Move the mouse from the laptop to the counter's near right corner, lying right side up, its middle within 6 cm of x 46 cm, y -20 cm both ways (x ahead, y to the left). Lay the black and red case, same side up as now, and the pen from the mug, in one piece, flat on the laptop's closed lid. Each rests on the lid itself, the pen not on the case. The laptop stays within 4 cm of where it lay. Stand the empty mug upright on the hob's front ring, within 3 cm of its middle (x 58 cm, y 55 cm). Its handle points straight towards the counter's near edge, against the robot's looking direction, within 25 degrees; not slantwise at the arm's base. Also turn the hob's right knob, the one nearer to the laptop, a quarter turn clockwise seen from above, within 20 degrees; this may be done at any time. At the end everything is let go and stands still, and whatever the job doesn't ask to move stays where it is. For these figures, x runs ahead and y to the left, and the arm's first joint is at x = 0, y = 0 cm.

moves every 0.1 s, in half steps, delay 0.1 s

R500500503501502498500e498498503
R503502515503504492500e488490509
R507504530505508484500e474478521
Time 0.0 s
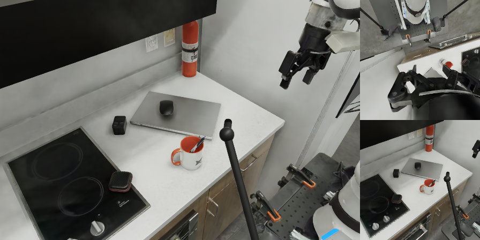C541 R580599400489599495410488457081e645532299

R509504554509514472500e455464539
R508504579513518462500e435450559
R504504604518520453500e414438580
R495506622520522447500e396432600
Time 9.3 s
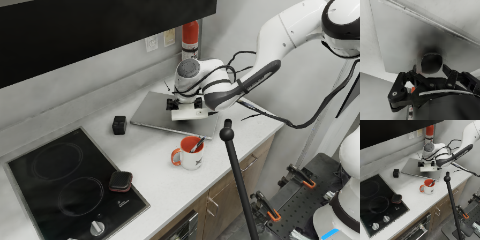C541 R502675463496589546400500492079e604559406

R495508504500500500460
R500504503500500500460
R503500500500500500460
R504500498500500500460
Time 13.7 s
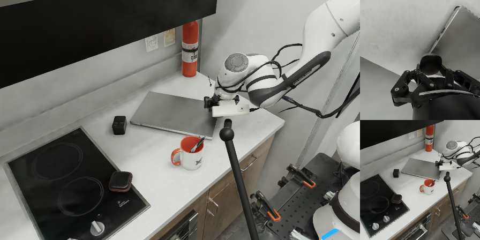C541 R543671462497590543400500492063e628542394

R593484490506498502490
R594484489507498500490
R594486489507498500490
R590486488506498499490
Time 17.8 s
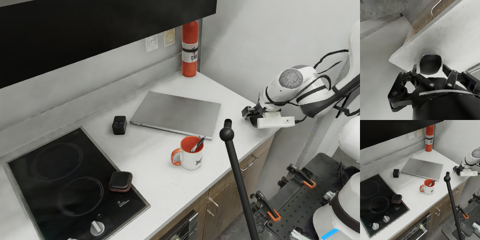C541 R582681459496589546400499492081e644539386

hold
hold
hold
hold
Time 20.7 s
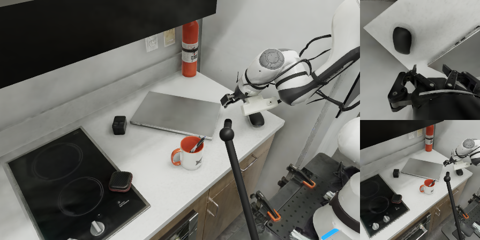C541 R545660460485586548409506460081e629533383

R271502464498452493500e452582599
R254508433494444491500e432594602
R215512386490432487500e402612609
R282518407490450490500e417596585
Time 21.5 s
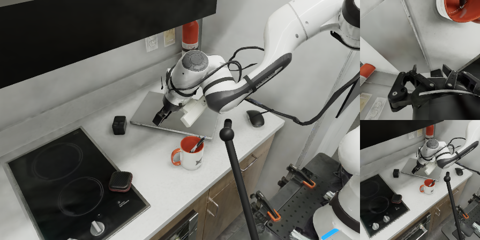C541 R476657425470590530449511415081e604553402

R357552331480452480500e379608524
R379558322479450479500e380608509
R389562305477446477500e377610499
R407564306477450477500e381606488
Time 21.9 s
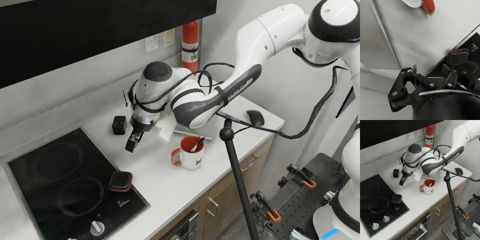C541 R456661396471595514475507403081e587564403

R432562335481460478500e398594482
R456554389485472483500e425574486
R477542445491486488500e456552492
R492532484494494491500
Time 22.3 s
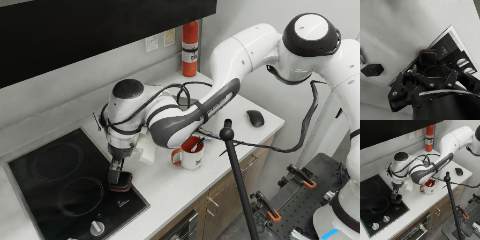C541 R447666374476597503493501400081e576573401

R500526503496498492500
R503524502498500493500
R504522498498500493500
R505522496498500493500
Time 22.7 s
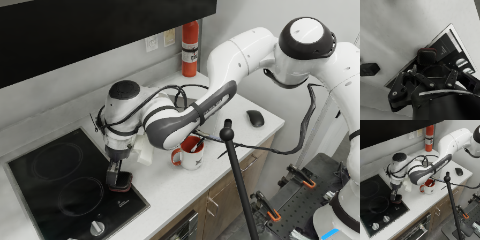C541 R446666375477597502494500400081e574575401

R504520495498500493500
R501514496
R496508495
R495502496
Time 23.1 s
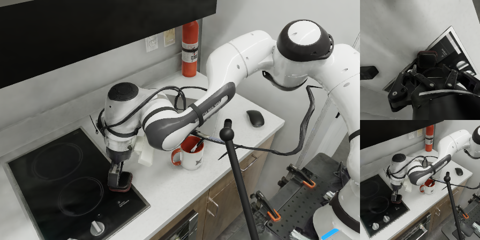C541 R447669374480598500494499400081e574577402

R496498499
hold
R500498503
R502500504
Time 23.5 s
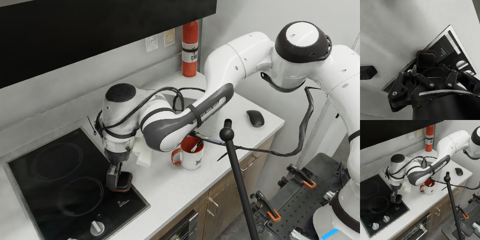C541 R446669374480598500494499400081e573578401

R503500502
R503500502
R503500502
R503500502
R503500502
R503500502
R507522508
R510544513502498501500
R509568512
R504584505
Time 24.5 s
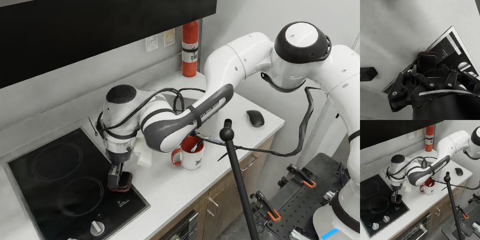C541 R448673376482598501494500400081e573579402

R495566496
R490546490498498506500
R486522489498498506500
R483508492500500507500
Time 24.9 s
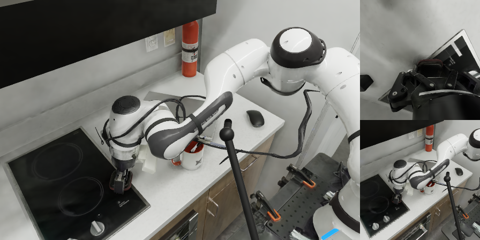C541 R450681376482598500495499400081e572581402

R482504494501500508500
R482504494502500507500
R486506495
R491508496
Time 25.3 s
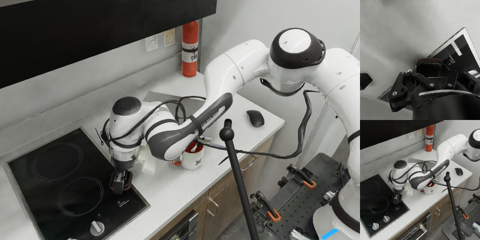C541 R448681376480598501496500400081e572582402

R494506498
R497504500499502502460
R499500502499502502460
R500500503500502500460
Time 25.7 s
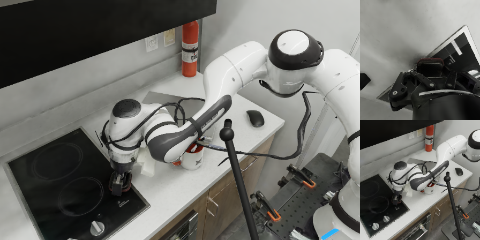C541 R447682375479598501495500400075e572583402

R502500501498500499460
R502500501500500500460
R503500500500500500460
hold
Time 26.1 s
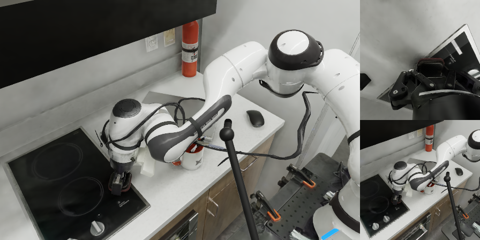C541 R447681375478598501495500400075e572582402

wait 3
R503484500
R503468500
R503432500
R504398501
R510410503
R518434506502498494490
R523466503503496492490
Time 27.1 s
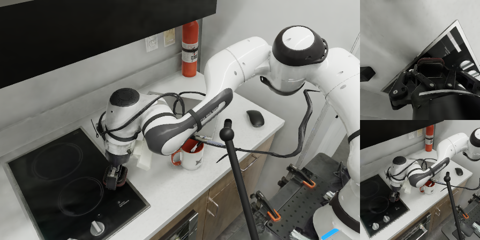C541 R445671376476597500493499400075e573580402

R524484501502496491490
R523490500500496493490
R522488501500496493490
R519486502501496496490
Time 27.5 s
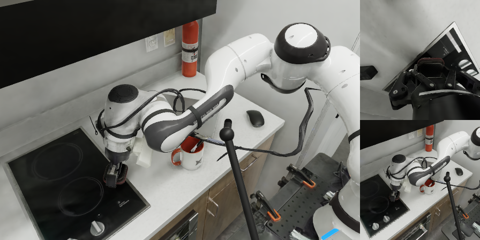C541 R446670375478598500494499400075e573578402

R513486502
R509490502
R504494501
hold
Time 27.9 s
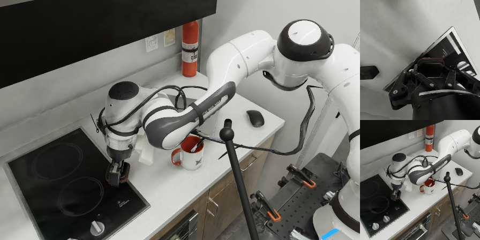C541 R448668376479598501495500400075e575577402

hold
R496502499
R496502499
R496502499
R496502499
R496502499
R496502499
R496502499
R511504526500504500490
R526504552500508500490
R533504565500510500490
R545504577500510500490
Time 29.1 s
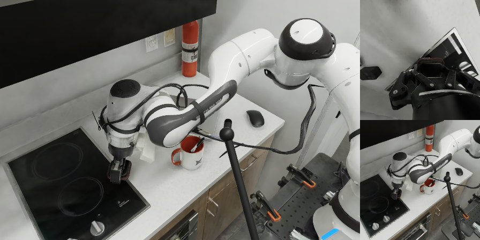C541 R450668381480598501492500400075e577576403

R552504577500510500490
R550502573500510503490
R551498572500510503490
R550496573500510503490
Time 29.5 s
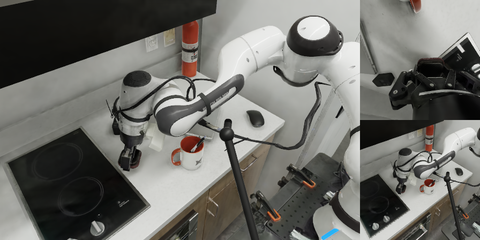C541 R457670394481598502486499401075e584576407

R547494571502508504490
R549494570502508504490
R552492570503508502490
R553492566503508502490
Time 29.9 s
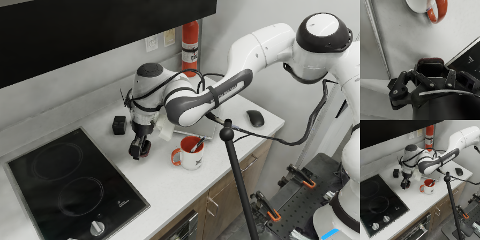C541 R464670406481598503480499402075e592576410

R556492565503510502490
R560492563502510504490
R560494560502510504490
R565494560502510504490
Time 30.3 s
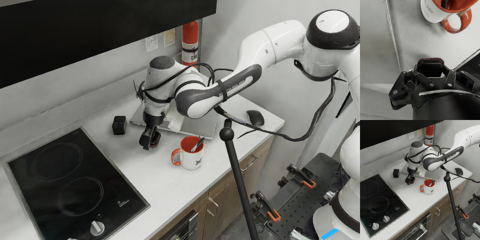C541 R473671417481598504474499403075e600574412

R568494559503510502490
R566492555503510502490
R570492553503508502490
R573492553503508502490
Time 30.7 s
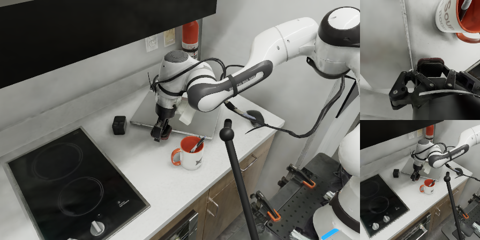C541 R483671427481598505468499405075e609573413

R572492547503508502490
R575492547503510502490
R577492544503510502490
R574490541503510502490
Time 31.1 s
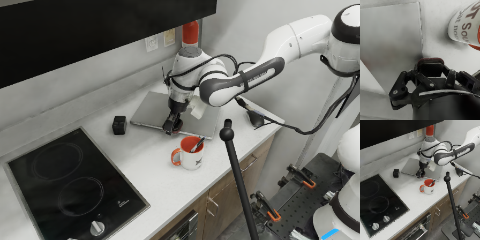C541 R494672436482598506463499407075e618572413

R577490541503510502490
R578490542503508502490
R577490541503508502490
R571490539503508502490
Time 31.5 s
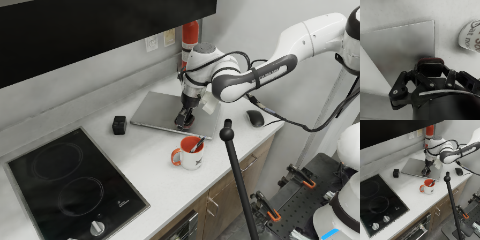C541 R506672443483598507457499410075e627570412

R561490532503508502490
R549490525503506502490
R533500515
R520506507
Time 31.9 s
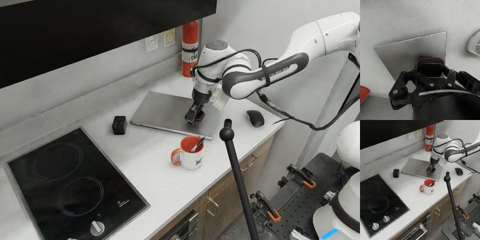C541 R515672449483598508453499412075e633569411

R512512504
R505514504
R502516504505500504490
R499518504505500504490
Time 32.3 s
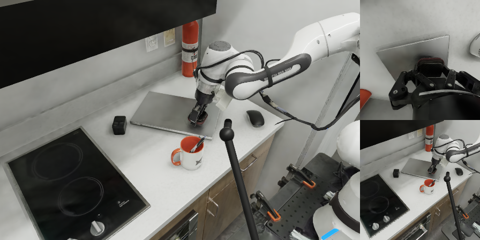C541 R517674449483598507453498412075e635569411

R496518505506500505490
R495520504506498505490
R492516504505500504490
R490512503505500504490
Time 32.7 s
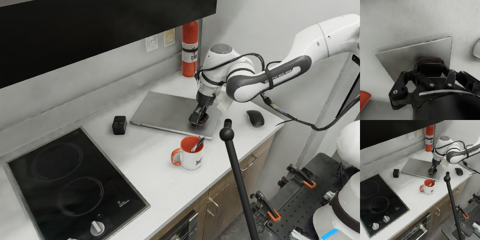C541 R519677449483598507453498412075e635570411

R488506503505500504490
R486504502505500504490
R486504502505500504490
R486504502505500504490
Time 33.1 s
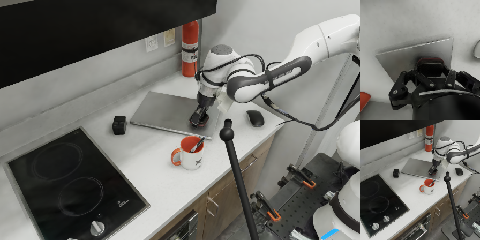C541 R518677449483598508453499412075e635570411

R489504502
R492504501
R496502502
hold
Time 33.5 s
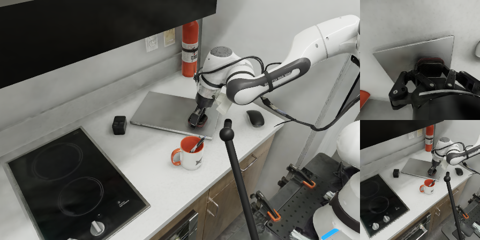C541 R517678449482598509454500411075e634570411

hold
hold
R502498501500500500514
R502498501500500500507
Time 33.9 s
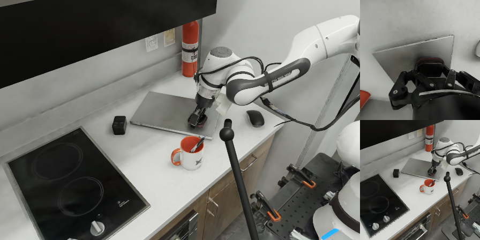C541 R517678449482598509453499412075e634570411

R502498501500500500507
hold
hold
hold
